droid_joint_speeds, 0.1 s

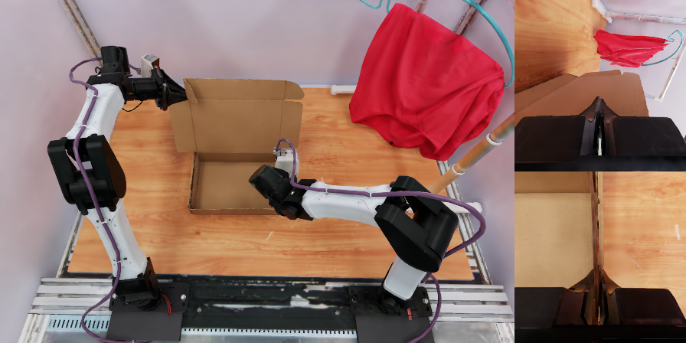R joints 55 101 57 -14 35 43, 287 -36 43, 71 1 -71, 1 -100 0, 8. L joints 9 119 106 -38 63 -42, 480 211 242, 41 -84 -35, 15 -31 94, 0. Camera -117 12 855, 51 2 -86, 2 -100 -2

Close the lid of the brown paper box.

[0.00, 0.00, 0.00, 0.00, 0.00, 0.00, 1.00, 0.02, -0.58, -0.51, -0.36, -0.14, 0.38, 1.00]
